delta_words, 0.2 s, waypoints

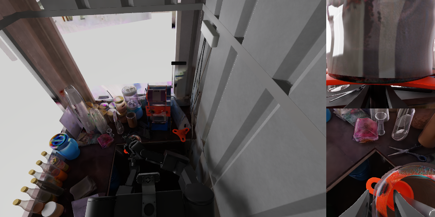R -284 995 533, -55 67 49, 66 -1 75, 32. L -264 1138 578, -1 -50 86, 99 8 6, 18. Camera 1188, -2 75 67, 100 3 0

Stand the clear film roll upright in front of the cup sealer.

R down 3 away 3 tipaway 0 open 1 L left 1 tipaway 0 close 18
